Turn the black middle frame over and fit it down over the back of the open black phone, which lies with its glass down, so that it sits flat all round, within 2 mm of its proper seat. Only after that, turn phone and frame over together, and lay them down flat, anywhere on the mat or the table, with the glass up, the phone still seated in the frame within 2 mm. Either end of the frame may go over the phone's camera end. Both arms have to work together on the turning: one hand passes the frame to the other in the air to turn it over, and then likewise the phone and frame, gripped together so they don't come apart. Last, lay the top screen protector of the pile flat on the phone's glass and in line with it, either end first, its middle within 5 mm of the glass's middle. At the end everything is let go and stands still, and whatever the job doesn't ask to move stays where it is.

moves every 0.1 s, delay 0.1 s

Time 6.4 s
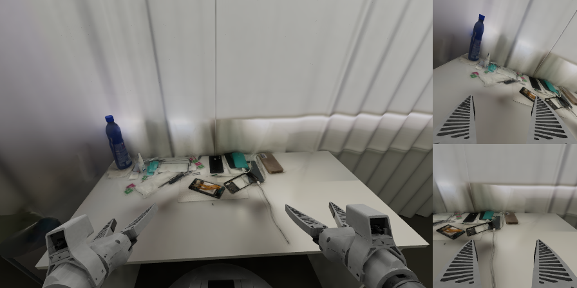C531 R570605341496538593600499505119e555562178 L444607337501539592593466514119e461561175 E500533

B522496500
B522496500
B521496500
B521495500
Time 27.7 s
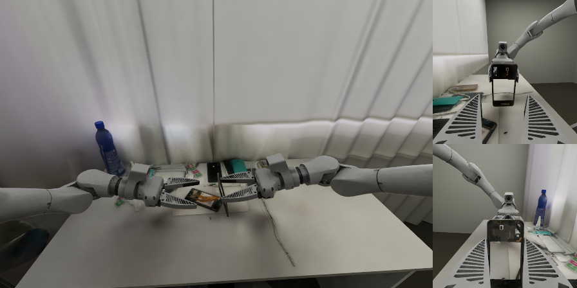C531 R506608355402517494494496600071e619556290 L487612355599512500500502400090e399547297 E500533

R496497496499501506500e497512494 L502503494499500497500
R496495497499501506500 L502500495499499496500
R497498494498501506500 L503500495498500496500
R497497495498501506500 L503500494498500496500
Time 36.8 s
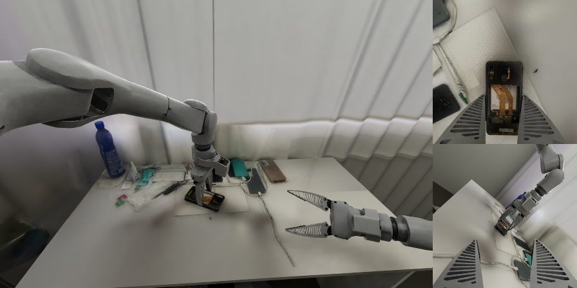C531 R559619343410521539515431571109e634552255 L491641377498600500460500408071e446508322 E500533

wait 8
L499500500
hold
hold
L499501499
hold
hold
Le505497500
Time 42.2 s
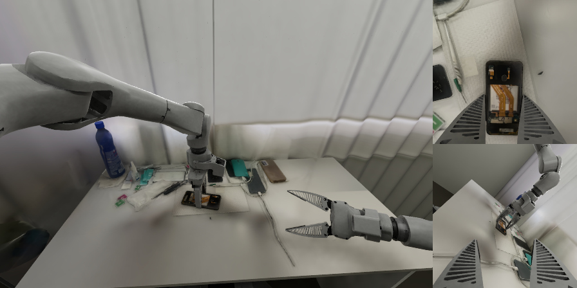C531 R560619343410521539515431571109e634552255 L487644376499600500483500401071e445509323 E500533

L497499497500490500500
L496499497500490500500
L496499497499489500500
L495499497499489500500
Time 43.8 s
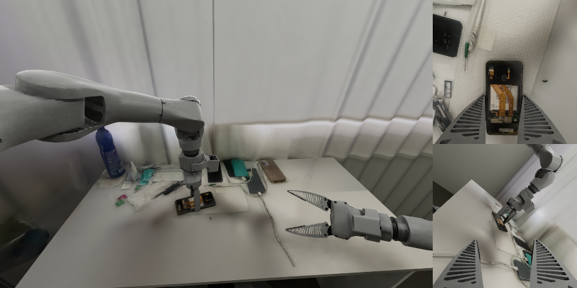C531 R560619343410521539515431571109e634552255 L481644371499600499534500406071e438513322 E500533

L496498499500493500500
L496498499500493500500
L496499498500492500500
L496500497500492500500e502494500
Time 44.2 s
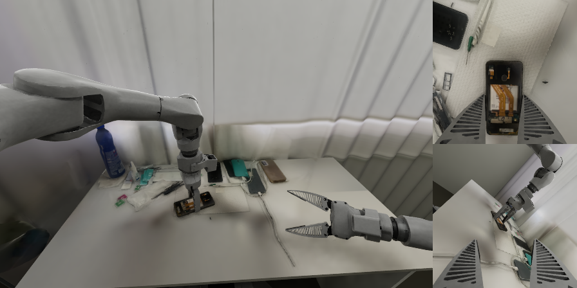C531 R560619343410521539515431571109e634552255 L480644371499600499542500409071e438512322 E500533

L496500496499492500500e504492500
L500500500500500500500 B500500500
L500500500500500500500
L502500498
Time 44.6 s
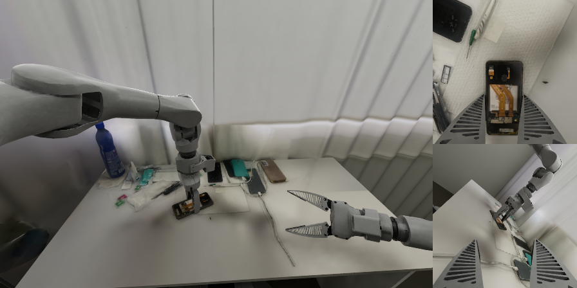C531 R560619344410521539515431571109e634552255 L479644370499600499547499412071e439511322 E500533

L501500498
L501500498
L501500498e497505500
L501500498
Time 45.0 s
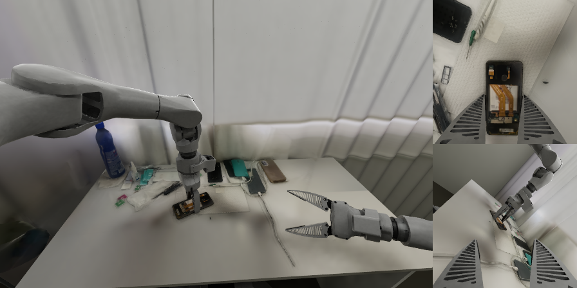C531 R560619344410521539515431571109e634552255 L479644370499600499547500412071e439511322 E500533

L500501496e502498500
L500500498e503496500
hold
hold
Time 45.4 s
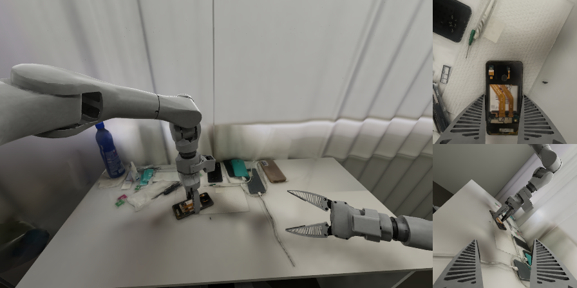C531 R560619344410521539515431571109e634552255 L479644369499600499548499412071e439511322 E500533

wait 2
L501499499
hold
L501498499e507488499
L501498499e509486499
L501497501501499500500
L501497501501498500500
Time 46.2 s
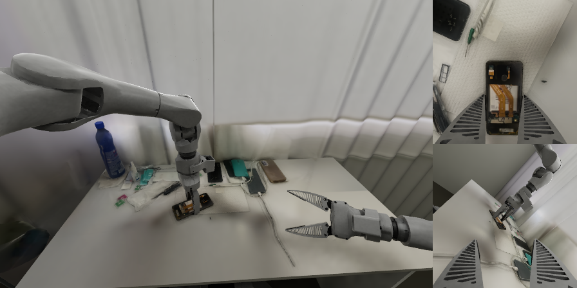C531 R560619343410521539515431571109e634552255 L479644369499600498548499412071e441508322 E500533

L501498500500497499500
L500499499500496499500e505492499
L499499500500496500500e507490499
L500497503501497501500
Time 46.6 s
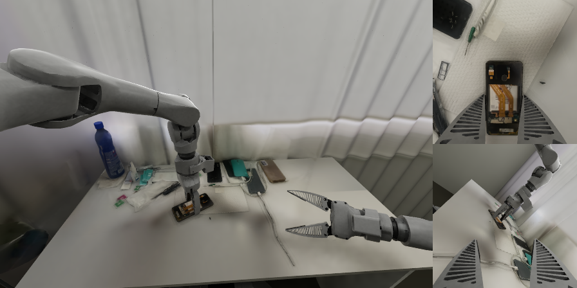C531 R560619344410521539515431571109e634552255 L479644367500600498552498415071e441507322 E500533

L500498502501496500500
L500498501501496500500
L499499500500496500500e505493499
L500499499500496500500e508492499
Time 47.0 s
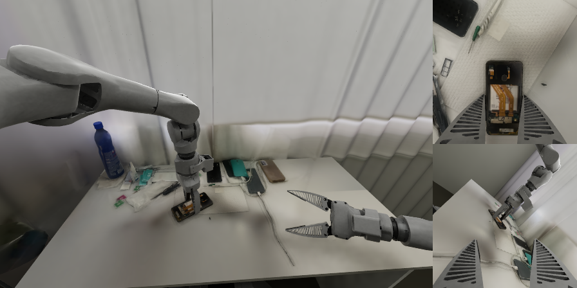C531 R560619344410521539515431571109e634552255 L478644367500600498557499418071e441506322 E500533

L500497503501497500500
L500498502501497500500
L501498502501497500500
L501498501500496500500
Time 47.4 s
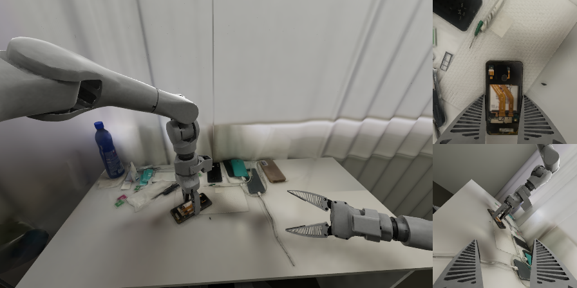C531 R560619344410521539515431571109e634552255 L478644367500600499561499421071e443504321 E500533

L500499500500496500500e505494499
L500499500500496500500e505493499
L501497503501497500500
L501498502501497500500
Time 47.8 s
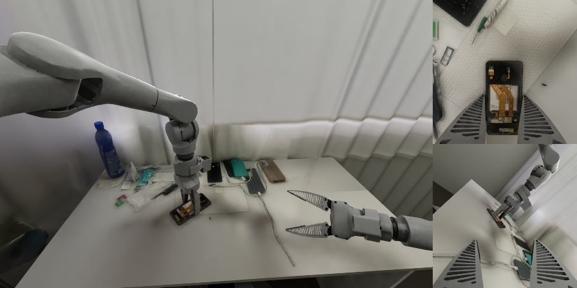C531 R560619344410521539515431571109e634552255 L477644366500600498566499424071e444503321 E500533

L500498502501496500500
L500498501501496499500
L500499501501497499500e502494499
L500499501501497500500e505494499
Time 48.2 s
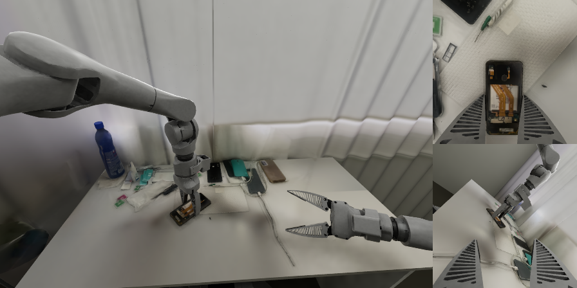C531 R560619344410521539515431571109e634552255 L477644365500600498570499428071e443503321 E500533

L501497502501497500500
L501498501500497500500
L501499501500496500500
L500499501501495500500
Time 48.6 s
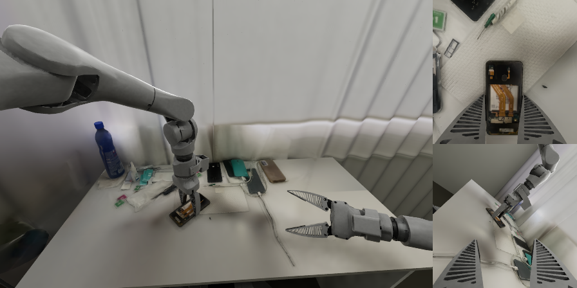C531 R560619344410521539515431571109e634552255 L477644365500600498573499432071e444502321 E500533

L499499500501495500500
L499499500500495500500
L500498500500495500500
L499498501501495500500
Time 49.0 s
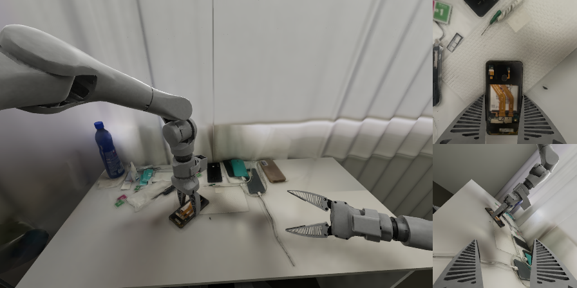C531 R560619344410521539515431571109e634552255 L476644364500600498578499438071e443501321 E500533

L500498501501495499500
L500499500501494499500
L499499500500494500500
L499498500500494500500
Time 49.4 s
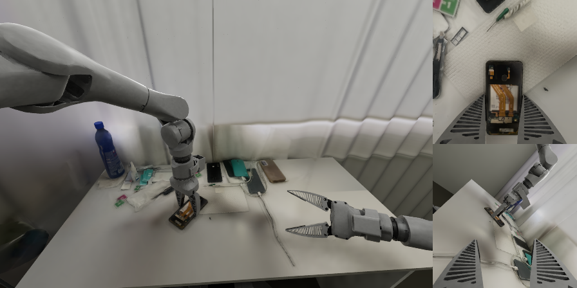C531 R560619344410521539515431571109e634552255 L476644363500600498583499444071e441501320 E500533

L499498501501493500500
L499499501501493500500
L499499500501493500500
L499498501501496500500
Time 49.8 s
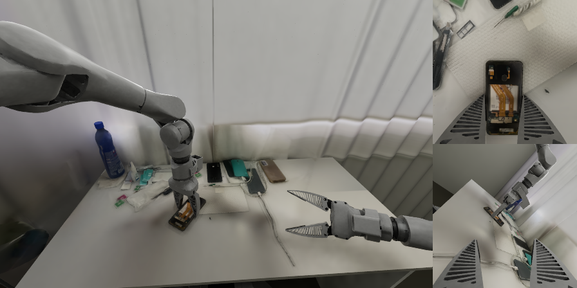C531 R560619344410521539515431571109e634552255 L475644362500600498588499453071e440501320 E500533

L500498502
L501499502
L501499502
L501499502
L501499502
L501499502
L501499501
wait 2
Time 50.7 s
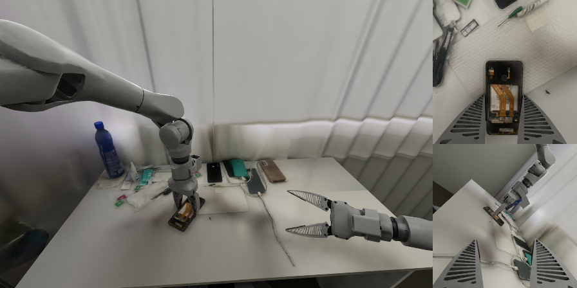C531 R560619344410521539515431571109e634552255 L475644362500600499589499455071e439500320 E500533

hold
R496500496502500499500 L500500500
R493500492503500499500 L500500498
R489500487504499498500 L499500496
R486501483506499497500 L498501494
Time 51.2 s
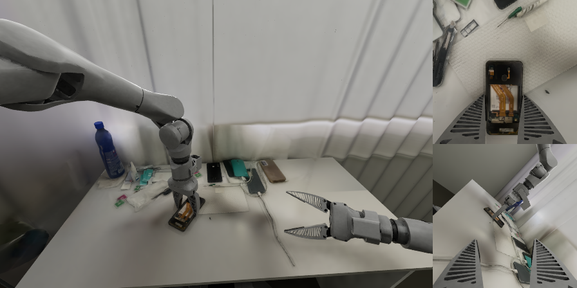C531 R557618342410520539514428568109e634552254 L475644362500600499589500455071e439500320 E500533

R484504478505499497500 L498501491
R483513466502500496500 L498501489
R481517459502499495500e500498460 L498501487
R477516455503498495500e500494462 L497501486
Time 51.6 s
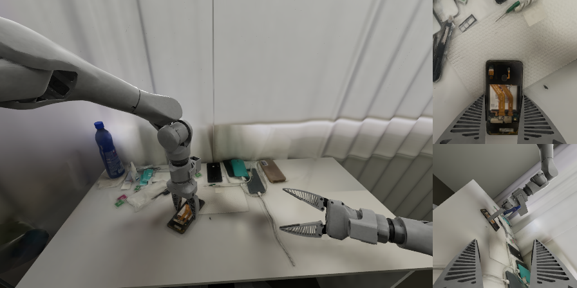C531 R553614341410517539512421560109e634553249 L474644359500600500589500454071e437499319 E500533

R475514454505498496500e500491464 L498500484
R474513454505498496500e498494463 L498500483
R475512455505498496500e495501460 L499500483
R478512458504498497500e492510457 L499500483
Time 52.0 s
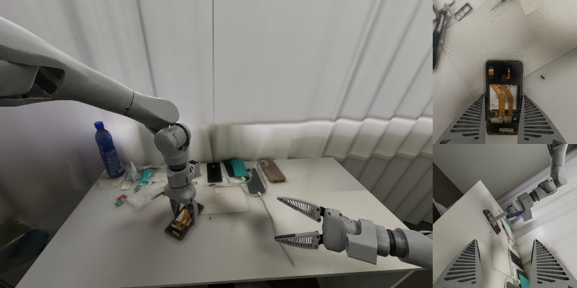C531 R546614331409517538506415552109e634553240 L474644353500600499589500454071e433497318 E500533

R482513463503499498500 L500500483
R483504476505499499500 L500501483e488501497
R483500480506499499500 L501501483e488502498
R483498482506499499500e485517470 L502502481
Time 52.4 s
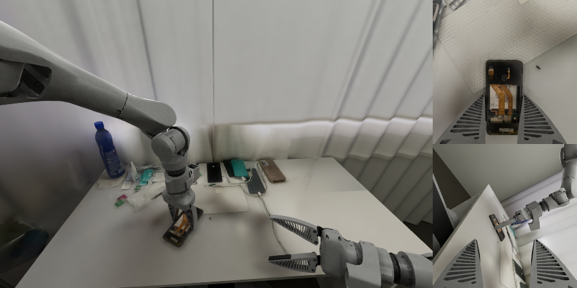C531 R538617318409518537501411546109e631557226 L474643347500600500589500454071e430496316 E500533

R483498482506499498500e484516470 L502502481
R483496483507499499500 L502502480
R483498482507499499500 L502502480
R484497483507499499500 L502502480
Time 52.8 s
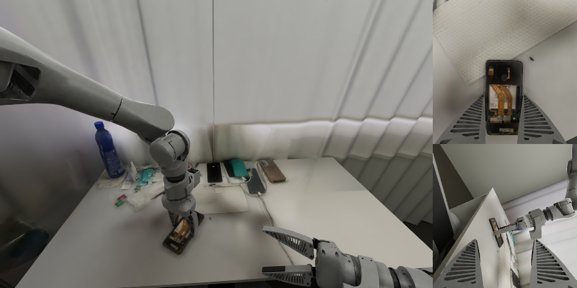C531 R532617310408517536498407537109e626561216 L475643342500600500589500454071e427496315 E500533

R484497483507499498500 L502503480
R484497482507499498500 L503503480
R483497482507499499500 L503503479
R483497483507499499500 L503503479
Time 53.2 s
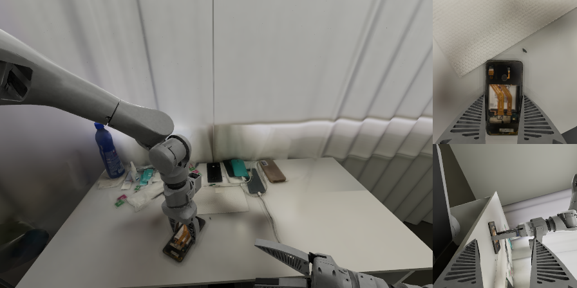C531 R525616303408516535494404528109e622562208 L476644336500600500589500454071e426496315 E500533

R483497483506499498500 L504502481
R483497482506499498500 L505502480
R484497482507499498500 L505502480
R484497483507499499500 L505502480
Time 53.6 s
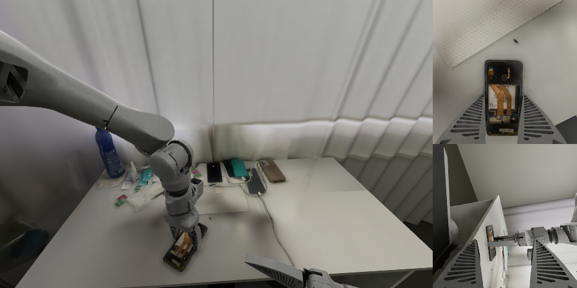C531 R519616295407516534490402518109e618562201 L478644330500600500589500454071e425495314 E500533

R482498483507499499500 L506501481
R482499483507498498500 L506501481
R483504486506499499500 L507502482e510494501
R483508489505499499500 L507502482e512493502
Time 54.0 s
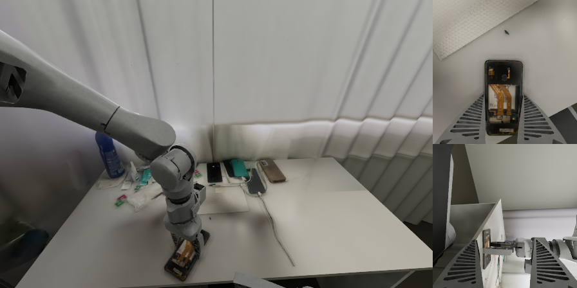C531 R512617287407515533487401508109e614562195 L481644324500600500589500455071e426495314 E500533

R486514496503500500500 L508501481
R487516501 L508501481
R490521505 L507501482
R491521507 L507501482
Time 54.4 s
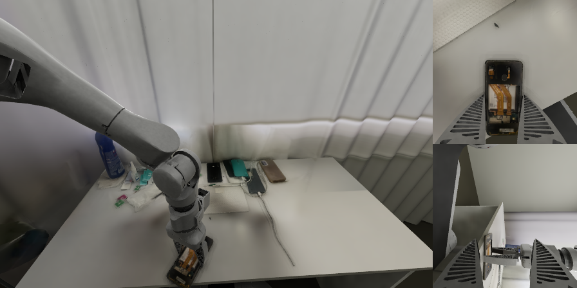C531 R506623284406514533487401506109e610565194 L484644319500600500589500455071e429493315 E500533

R492521508 L507502482e512496502
R492521508 L507502482e514494502
R492520508 L507501483
R493517508 L506501484
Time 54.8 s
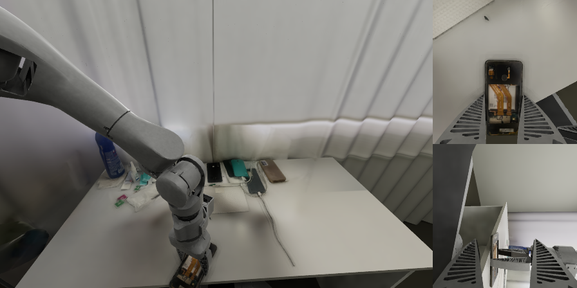C531 R502632285407514533487401506109e607571196 L487644314500600500589500455071e433493316 E500533

R495513507 L504501487
R496510505 L503501489
R496509504 L503501491e510496501
R497507504 L503501492e511495500
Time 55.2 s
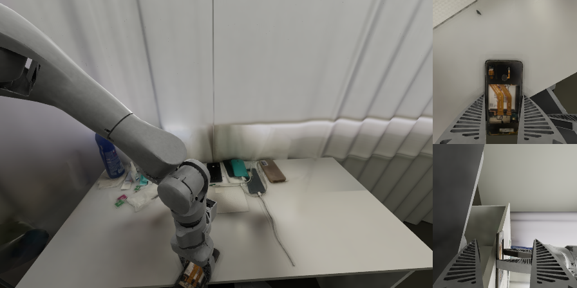C531 R500638286407514533487401505109e605575198 L489644310500600500589500455071e434492316 E500533

R498505504 L502501493
R498504503 L501501493
R497505503 L501501494
R497505503 L501501494
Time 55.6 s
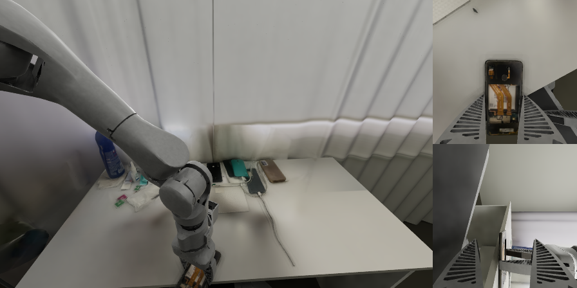C531 R499640286407514533487401505109e603577199 L490644309500600500589500455071e437491316 E500533

R498503503 L501501494
R499501502 L500501495
L500501496e505497500
L499501496e505497500
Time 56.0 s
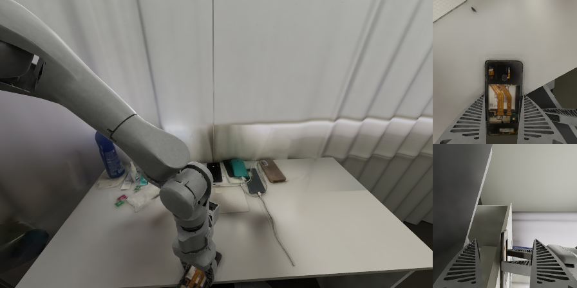C531 R498641287407514533487401505109e603578199 L490644308500600500589500455071e437491316 E500533

L499501497
L499502497
L499502498
L499502498
L499502498
L499502499
L499502499
L499502498
L499502498
L499502499
L499502499
L499502498
L499502498
L499502498
L499502499
L499502499
L499500498
L499499498
L499496499
L500493501
